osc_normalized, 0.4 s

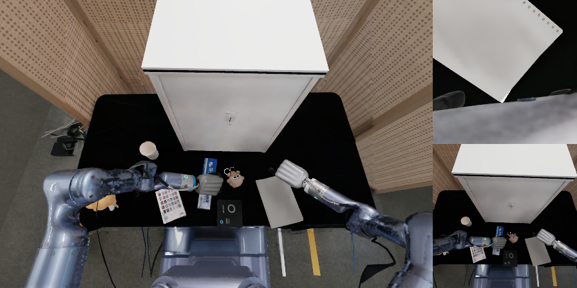R 368 -317 86, -2 -3 -100, 64 77 -4, 90, tips -12 81 134, -17 156 142, -21 85 84, -35 80 71, -51 87 61. L 351 15 75, 38 20 -90, -15 -95 -27, 89, tips -17 84 133, -12 158 137, 6 84 83, 22 84 71, 39 90 64. Camera 193 -25 891, 38 0 -93, -1 -100 0

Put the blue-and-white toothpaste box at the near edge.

[0.001, -0.127, -0.016, 0.001, -0.007, -0.043, -0.98, 0.000, 0.000, 0.000, 0.000, 0.000, 0.000, 0.000, 0.000, 0.000, 0.000, 0.000, 0.000, 0.000, 0.000, 0.000, 0.000, 0.000, 0.000, 0.001, 0.002, 0.004, -0.81, 0.000, 0.000, 0.000, 0.000, 0.000, 0.000, 0.000, 0.000, 0.000, 0.000, 0.000, 0.000, 0.000, 0.000, 0.000]
